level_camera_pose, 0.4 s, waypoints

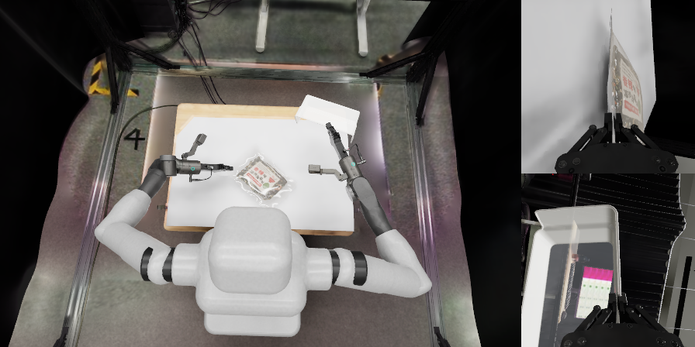R 260 1034 524, -37 -6 93, -18 -98 -13, 3. L -105 1257 432, 89 45 11, 46 -87 -18, 2. Camera 1309, 1 95 31, 100 -1 0
R565758381463494593482402487003 L474814358589545511546413482002

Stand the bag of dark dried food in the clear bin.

R561764382455520587502403523000 L472794355585552509547431445000
